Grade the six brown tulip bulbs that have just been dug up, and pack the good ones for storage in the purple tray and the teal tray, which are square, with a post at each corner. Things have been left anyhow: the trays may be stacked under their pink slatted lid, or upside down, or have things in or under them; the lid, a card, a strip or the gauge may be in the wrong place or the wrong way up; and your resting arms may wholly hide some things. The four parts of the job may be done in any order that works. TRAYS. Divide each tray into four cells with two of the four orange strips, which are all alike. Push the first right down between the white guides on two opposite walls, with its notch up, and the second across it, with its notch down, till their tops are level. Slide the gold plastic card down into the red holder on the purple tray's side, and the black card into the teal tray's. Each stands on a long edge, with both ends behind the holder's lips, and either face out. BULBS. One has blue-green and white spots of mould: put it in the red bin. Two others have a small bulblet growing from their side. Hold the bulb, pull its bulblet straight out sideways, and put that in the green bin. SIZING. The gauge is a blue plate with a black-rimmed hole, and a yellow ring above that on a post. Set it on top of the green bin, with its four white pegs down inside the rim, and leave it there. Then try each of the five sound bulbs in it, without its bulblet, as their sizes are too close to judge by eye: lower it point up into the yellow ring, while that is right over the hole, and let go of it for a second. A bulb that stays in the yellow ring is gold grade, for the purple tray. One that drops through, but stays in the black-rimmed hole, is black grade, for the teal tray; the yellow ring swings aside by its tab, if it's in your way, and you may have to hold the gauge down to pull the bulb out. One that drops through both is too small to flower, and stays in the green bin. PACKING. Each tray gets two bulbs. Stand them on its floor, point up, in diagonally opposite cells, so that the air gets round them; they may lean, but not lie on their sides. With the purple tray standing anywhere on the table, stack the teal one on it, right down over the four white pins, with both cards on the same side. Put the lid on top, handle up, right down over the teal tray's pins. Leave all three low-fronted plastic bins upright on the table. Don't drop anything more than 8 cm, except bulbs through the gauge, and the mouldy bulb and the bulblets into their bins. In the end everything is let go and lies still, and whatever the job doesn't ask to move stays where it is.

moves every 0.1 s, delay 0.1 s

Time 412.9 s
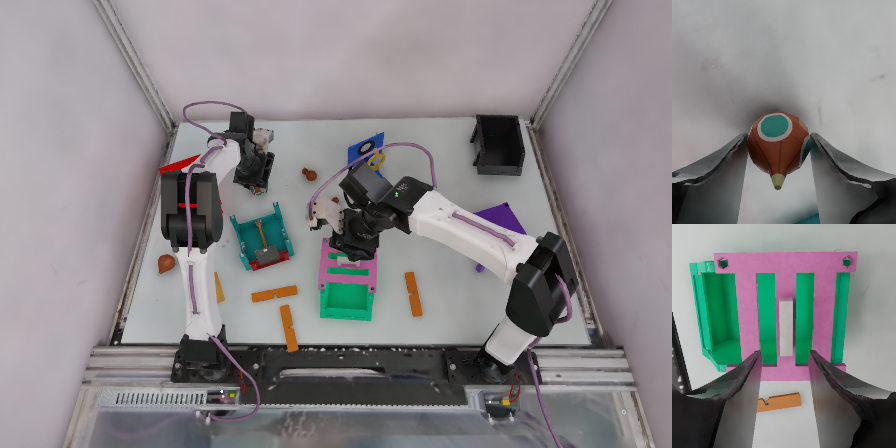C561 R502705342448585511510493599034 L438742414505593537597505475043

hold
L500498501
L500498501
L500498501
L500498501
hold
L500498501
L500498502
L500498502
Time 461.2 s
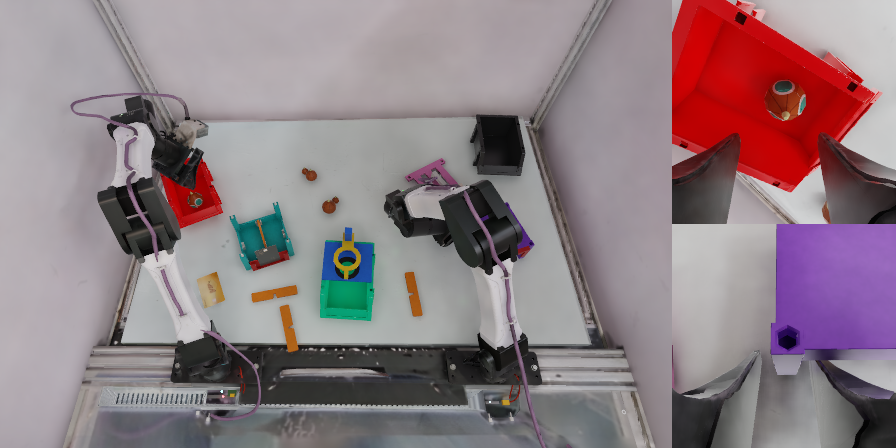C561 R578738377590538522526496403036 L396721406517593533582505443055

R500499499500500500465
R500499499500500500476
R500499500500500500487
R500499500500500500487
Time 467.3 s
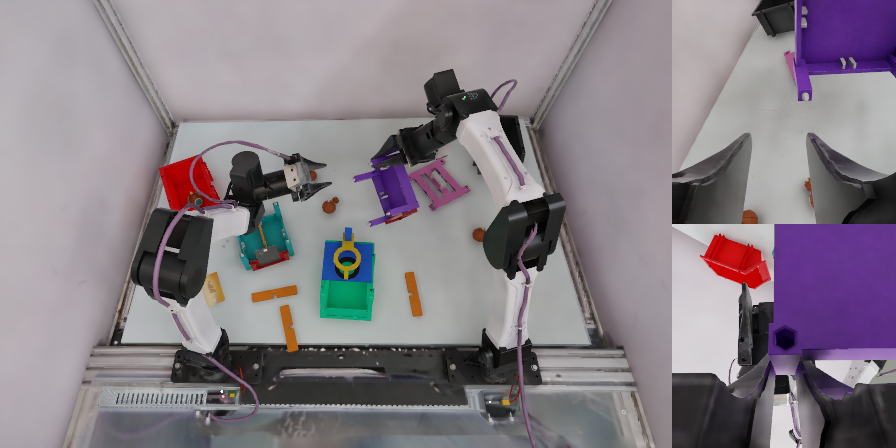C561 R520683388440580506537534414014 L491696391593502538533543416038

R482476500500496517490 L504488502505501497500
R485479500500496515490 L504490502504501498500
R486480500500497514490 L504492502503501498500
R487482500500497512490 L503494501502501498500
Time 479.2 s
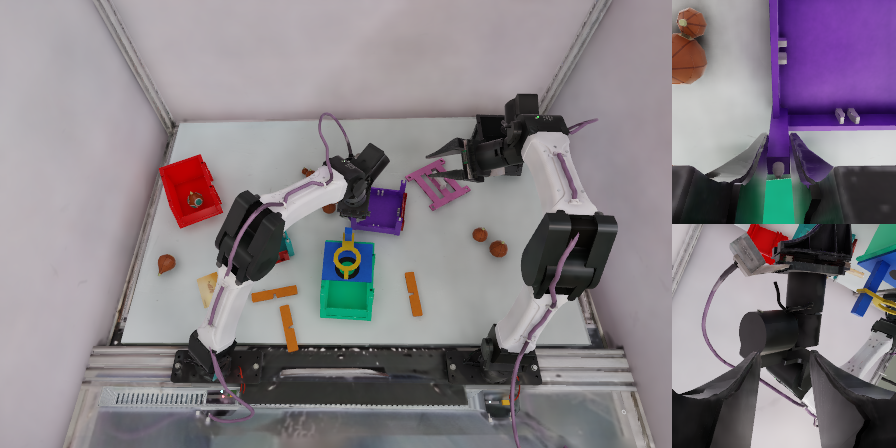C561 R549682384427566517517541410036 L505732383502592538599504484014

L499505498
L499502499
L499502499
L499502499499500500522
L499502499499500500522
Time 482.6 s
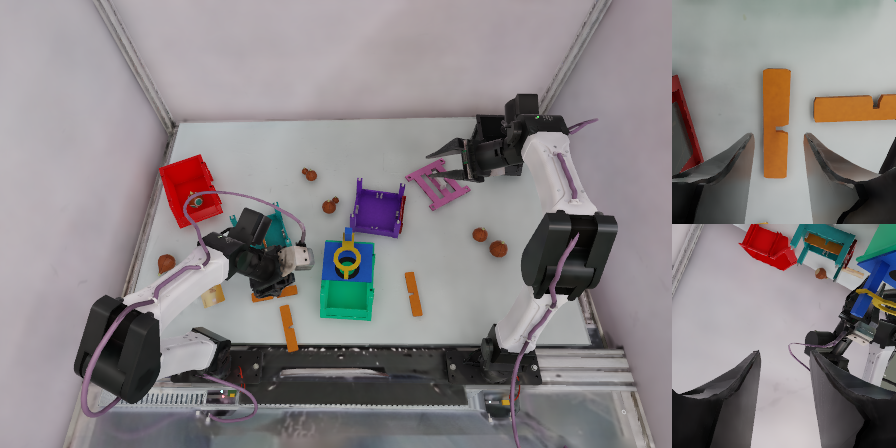C561 R549682384427566517517541410036 L463732335546588514523503403035

L508492503503503495500
L506493502502502496500
L504495502
L502497501
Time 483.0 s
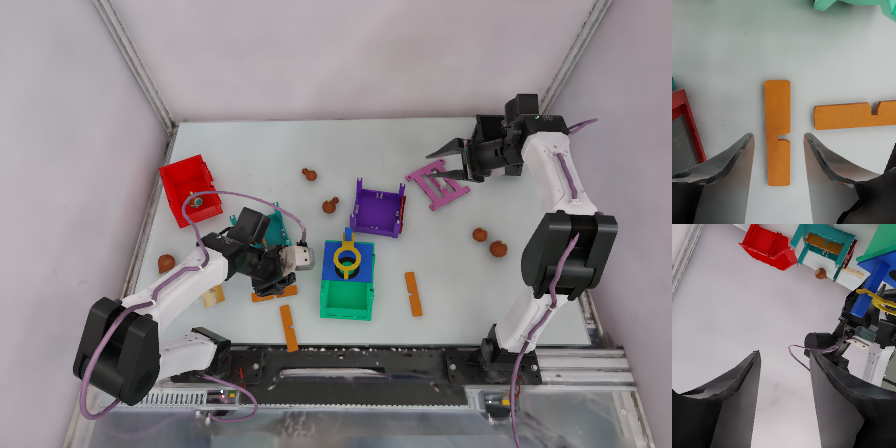C561 R549682384427566517517541410036 L465730335550585514520504402035

L501498502
L500498502
L500498502
L500498502
L500498502
L500499502
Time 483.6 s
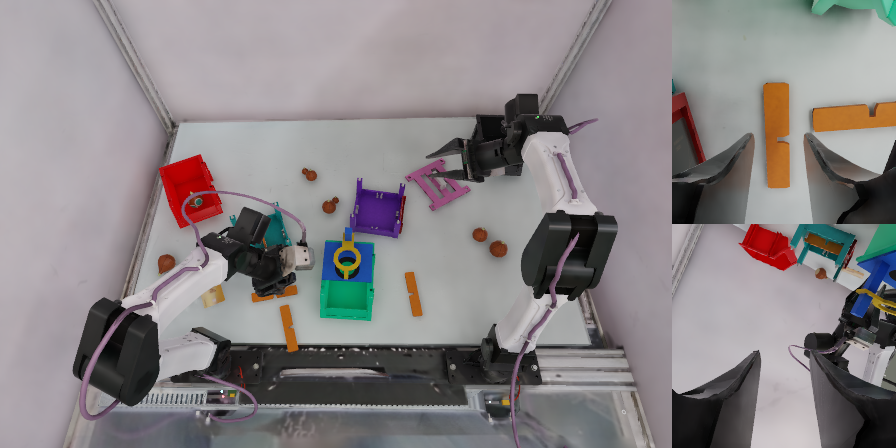C561 R549682384427566517517541410036 L466730335551585514520504402035

hold
hold
hold
L501511501
L502520501
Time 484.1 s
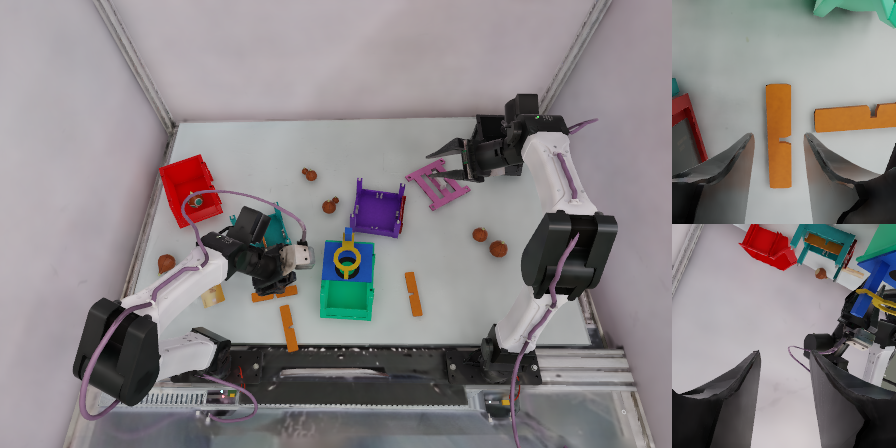C561 R549682384427566517517541410036 L466729336552584515520505402035

L502525501
L501530497
L501529495497499502500
L501525495
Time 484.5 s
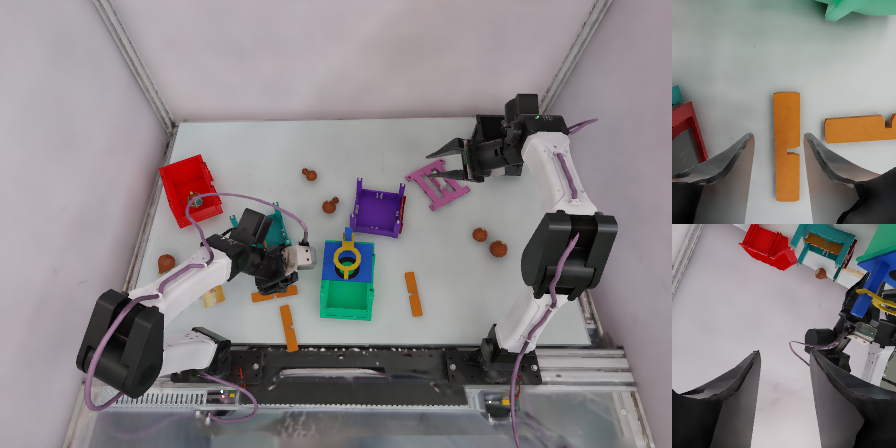C561 R549682384427566517517541410036 L467733338552584516520506402035

L501523495
L500519494
L499519493497500502500
L499519492497500502500
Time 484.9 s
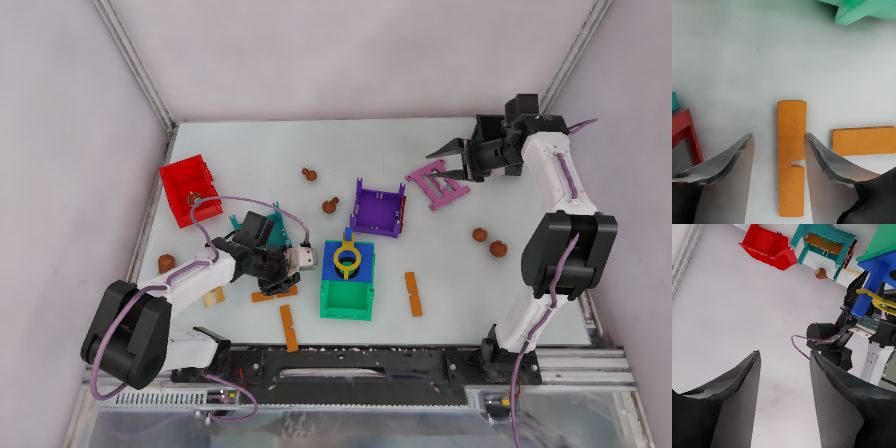C561 R549682384427566517517541410036 L468737339553583517521507402035

L498521490497500503500
L498522489496500503500
L498518489497500503500
L498515490497500503500
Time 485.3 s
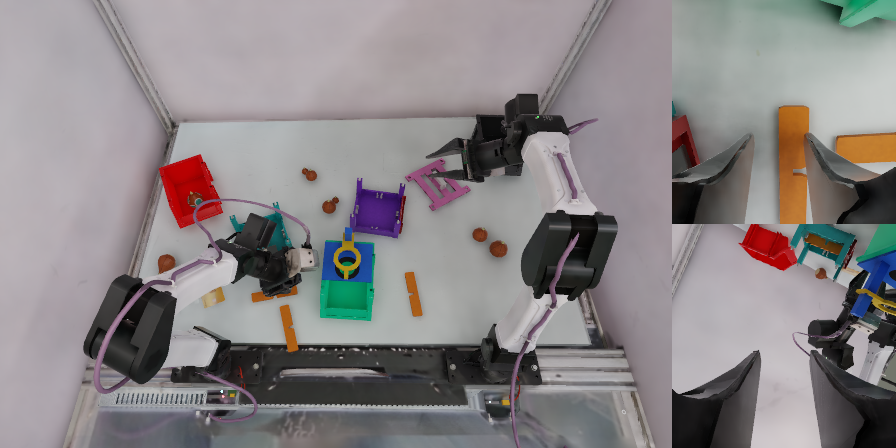C561 R549682384427566517517541410036 L468739339553583517521507402035

L497513490497500503500
L497512490497500503500
L496513489496500503500
L496513489496500503500
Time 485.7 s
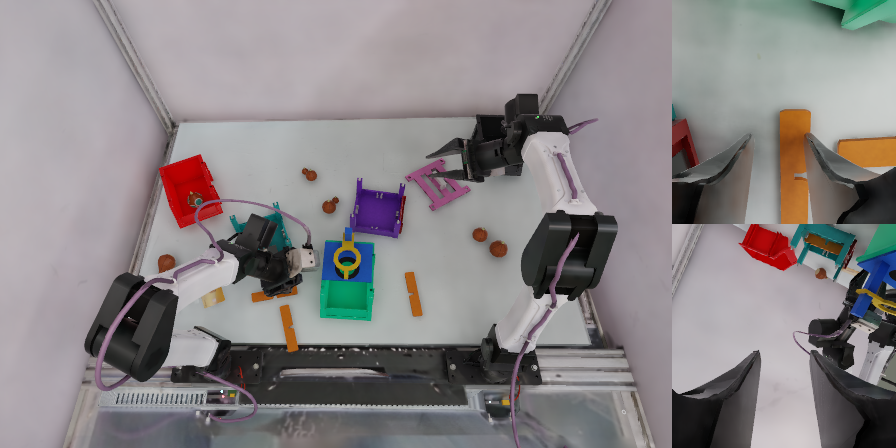C561 R549682384427566517517541410036 L469740339553583518521507402035

L495512490496499503500
L496507494498499502500
L498503498
hold
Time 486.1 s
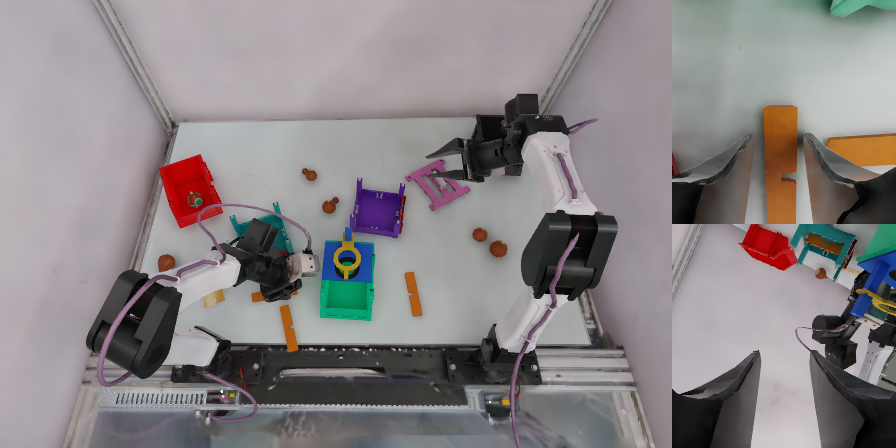C561 R549682384427566517517541410036 L468743337551585515521504402035

hold
hold
hold
hold
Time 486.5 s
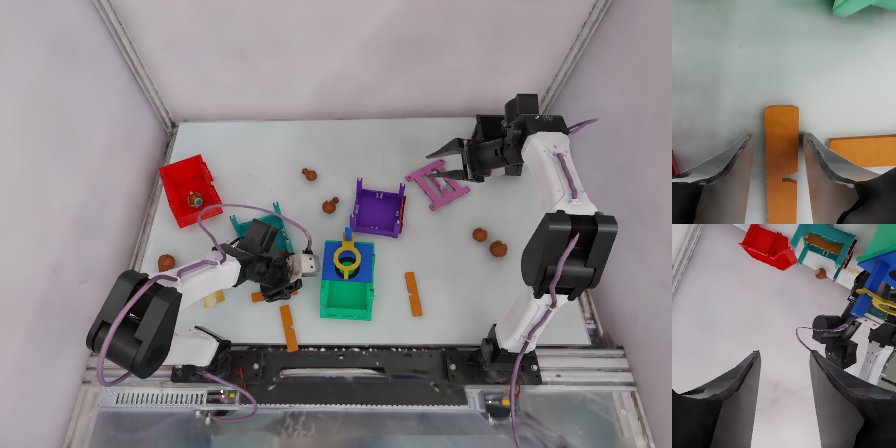C561 R549682384427566517517541410036 L467743337551585515521505402035

L500500499500500500464
L500499500500500500464
L500499500500500500476
L499499500500500500478
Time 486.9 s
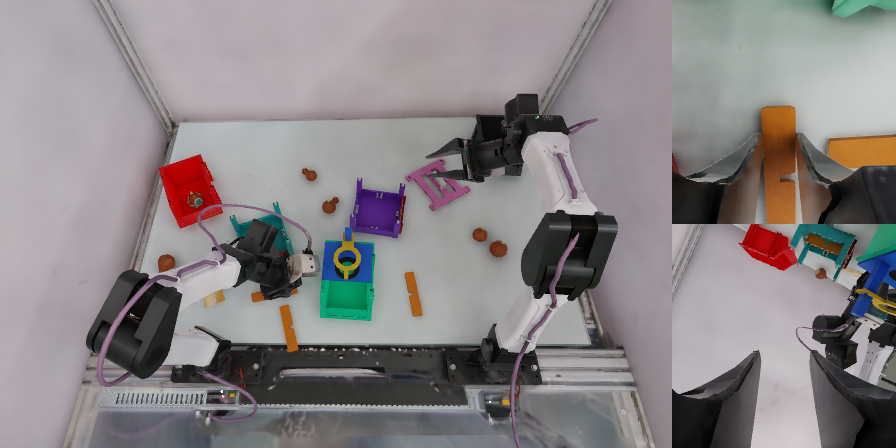C561 R549682384427566517517541410036 L468743337551585515521505402023

L499499500500500500477
L499500500500500500477
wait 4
R486502498509494495500 L501491500
R472505496519488490500 L502482501
R459508493529482485500 L502474502
R453508490534479482500 L503466506
R455504492539479482495 L515453524498488496490
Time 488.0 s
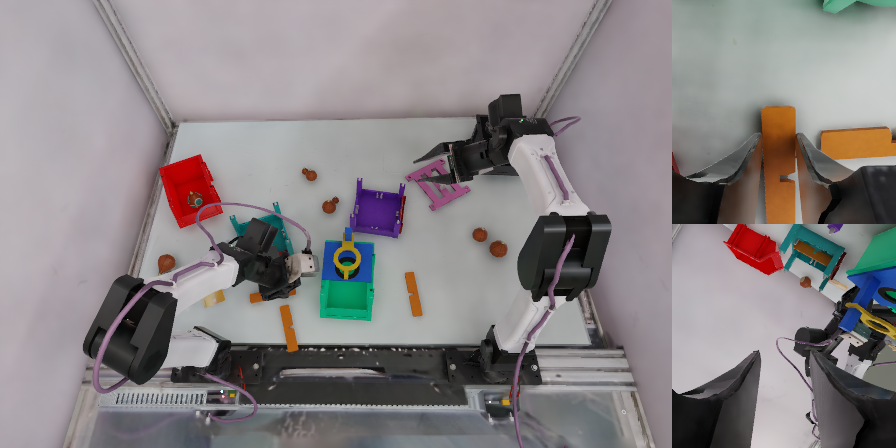C561 R541685382430569516530550419036 L467740336551585514521504402023

R459502496541480482495 L525445539492475493490
R460504499541481481494 L534439552488464489490
R460505500541481481500 L539440556484458486490
R459505501542481481500 L539445553480456484490
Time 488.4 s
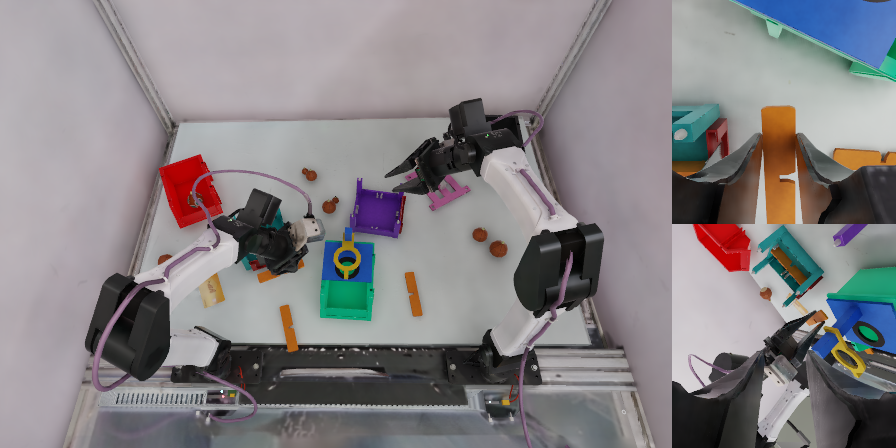C561 R526687378436573525555566448030 L474723349553581523540499409023

R460504501542481482500 L540445552479455482490
R475500504533487487500 L543445555478455480490
R489495508523494492500 L544446556478455478490
R501492510515499496500 L546453558478456475490
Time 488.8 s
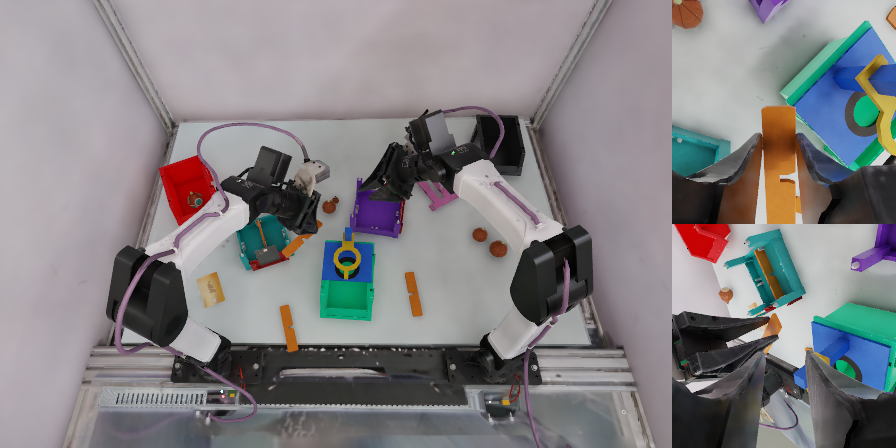C561 R513690375441573533572567480030 L483709364555577531568480430023

R504492509511501498500 L546459558477457473490
R503491505508501500500 L546477560478459471490
R502491504507501500500 L547488564480460470490
R502492503506501501500 L535493549487471477490
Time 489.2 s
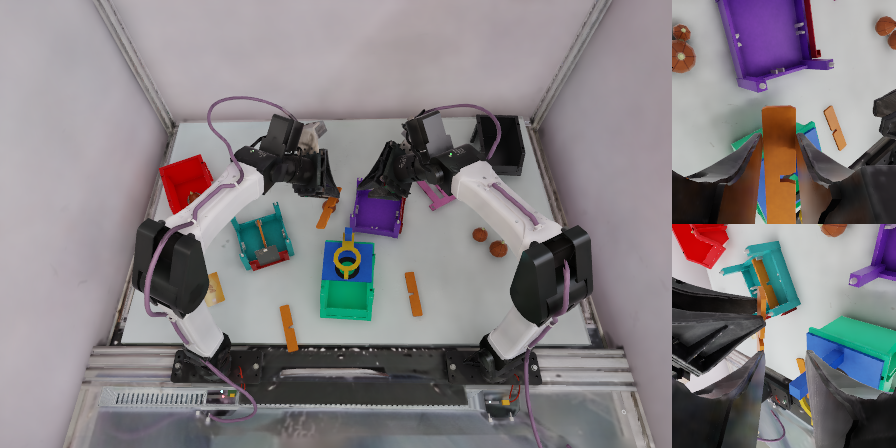C561 R512690377443572539574566487030 L494700382557572539582449474023

R501494502504501501500 L524490534494481484490
R500498501 L515480521501490489490
L512475517505494492490
R499503500 L510477515506497494490
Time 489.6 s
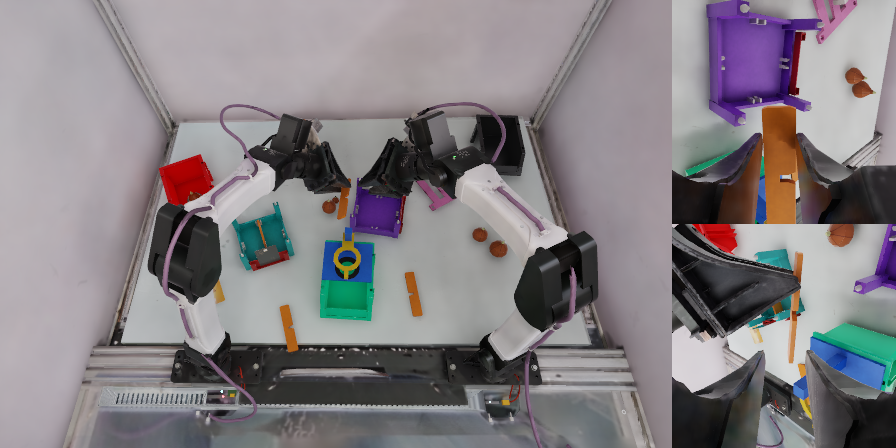C561 R513687377442569543573567490030 L499705389558571540578438497023

R500503500 L509479513507498496490
R500503499 L508482511507499497490
R500503499 L505491507504500498490
R500503499 L501498503
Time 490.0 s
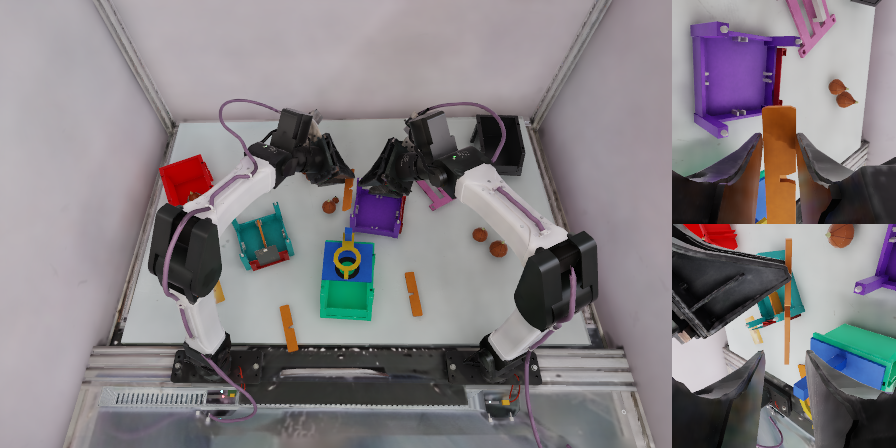C561 R513687377442569543573567490030 L501699392560566545575434496023

R500502500
L498502500
L498503500
L499503500
L499503499
L500502499
L500502499
L500502499
L500502499
L500502498
L500501498
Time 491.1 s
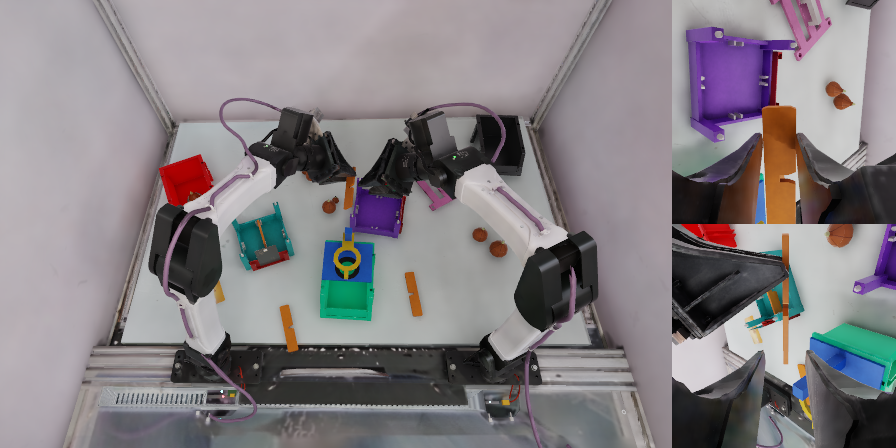C561 R513687377442569543574567490030 L502699392560565546575434496023

hold
hold
hold
hold
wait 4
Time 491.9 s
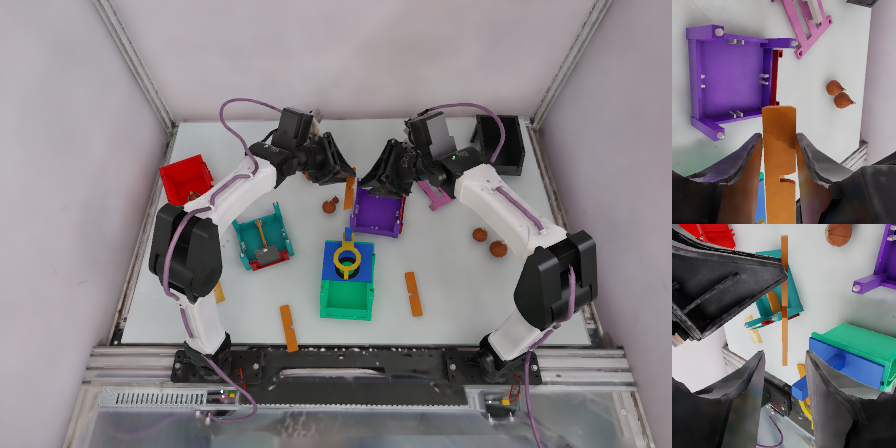C561 R513688377442570542574567490030 L502699392560566545575434496023

hold
R494505502
R489510504499499500500
R487513505
R485513505
R484507504502499502500
R484502503503499503500
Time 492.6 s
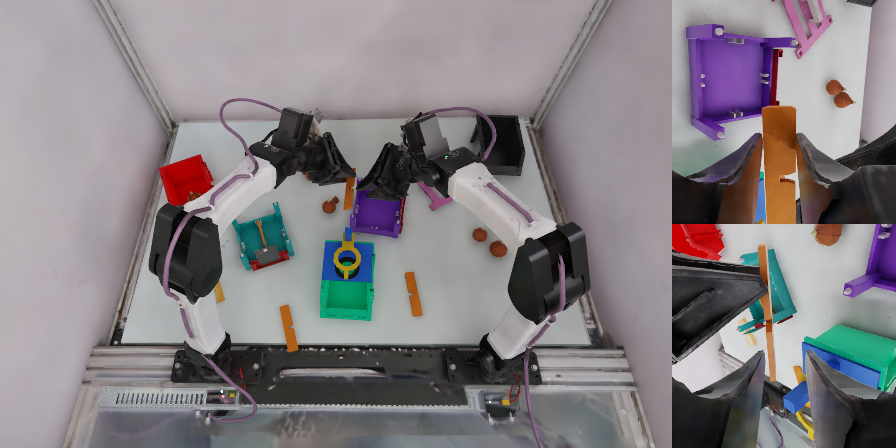C561 R511693378444573540575565486030 L502699392560566545575434496023

R486502503503499503500
R488506502
R488508500
R488509499
